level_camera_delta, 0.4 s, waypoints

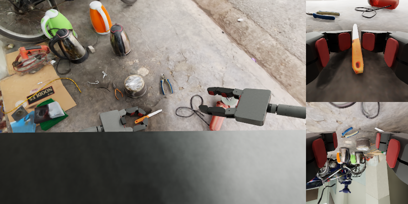R 314 769 360, -72 57 41, -50 -1 -87, 106. L -40 929 309, 85 37 37, 38 5 -92, 2. Base. Camera 948, 0 91 41, 100 0 0

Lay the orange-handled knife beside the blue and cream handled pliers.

R505497503500501499500 L497478498499501500498
